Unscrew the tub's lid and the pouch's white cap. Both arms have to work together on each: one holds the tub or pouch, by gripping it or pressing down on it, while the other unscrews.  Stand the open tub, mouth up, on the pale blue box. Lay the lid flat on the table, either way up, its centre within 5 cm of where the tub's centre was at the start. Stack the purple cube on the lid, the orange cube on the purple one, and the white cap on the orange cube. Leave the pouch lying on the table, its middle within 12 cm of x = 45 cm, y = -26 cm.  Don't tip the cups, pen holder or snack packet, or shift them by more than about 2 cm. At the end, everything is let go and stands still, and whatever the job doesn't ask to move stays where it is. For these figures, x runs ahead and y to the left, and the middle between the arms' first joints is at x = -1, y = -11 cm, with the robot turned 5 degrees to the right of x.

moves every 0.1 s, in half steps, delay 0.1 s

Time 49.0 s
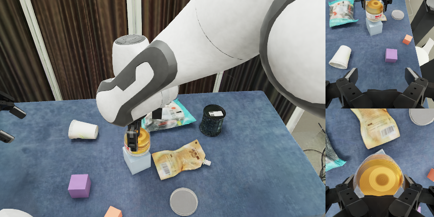C543 R483650376499600499494499400081e544520300 L408625362562579501511493401085e430514278

R488516501 L438526511512500532500
R488510501 L444524512513498528500
R488506501 L448522512511498523500
R488500501 L452522513510498521500
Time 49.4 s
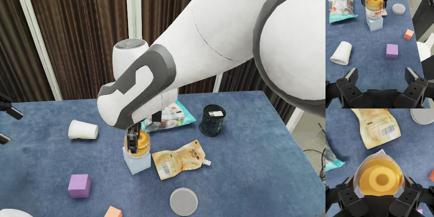C543 R483653376499600499494499400081e543521302 L406625362558582502510495401085e431513277

R488496501 L452522515510498521500
R488496501 L452522517510498521500
R488496501 L452522517510498521500
R490496499 L456518515508496519500
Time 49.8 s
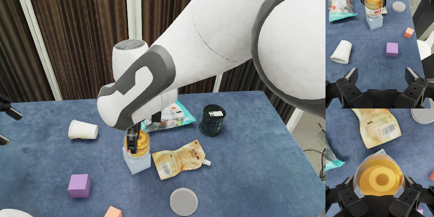C543 R482653376499600499494499400081e543521302 L405626361555583502510496401085e431513276

R494498499 L464512516506496515500
L472508515507496511500
L480502514505498507500
L489502509
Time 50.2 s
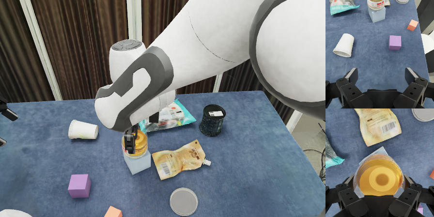C543 R481653376499600500495500400081e542521302 L401628362551586505511499401085e431513276

L495500505
hold
hold
hold
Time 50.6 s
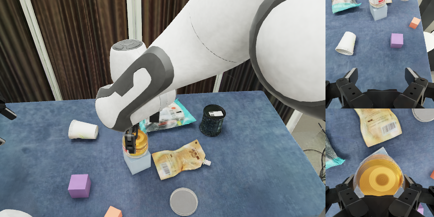C543 R482653376499600500494500400081e542522302 L400628363550587506511500401085e431513276

R500510498
R500522498
R500522498
R500520498
R502514496498500498514
R502508498
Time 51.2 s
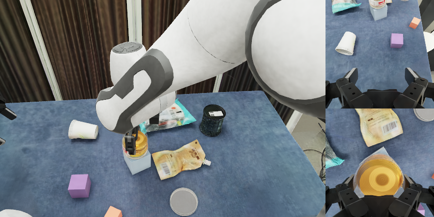C543 R481655376499600500495500400081e542522303 L400628363550587506511500401085e431513276

R502504498
R500504498
R500504498
R500504498
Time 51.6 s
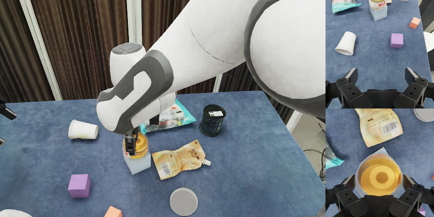C543 R482655376500600500495500400085e542522303 L400628363550587506511500401085e431513276

R500504498
R500504498
hold
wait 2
R500474500
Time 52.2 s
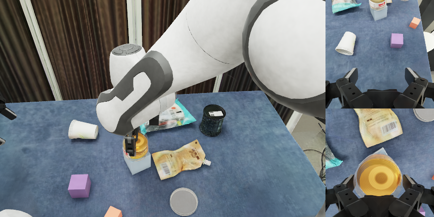C543 R482656376500600500495500400085e542522304 L400628363550587506511500401085e431513276

R500446500
R498422500
R498404496
R477410475502498502500
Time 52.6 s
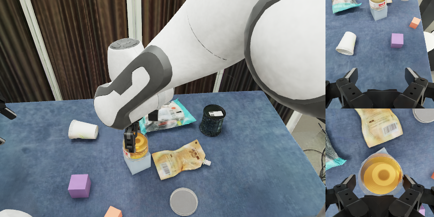C543 R481652377501600499495500400085e542522302 L400628363550587506511500401085e431513276

R451424452502496504500
R450448446499496506500
R437472436497496506500
R433490436495498505500
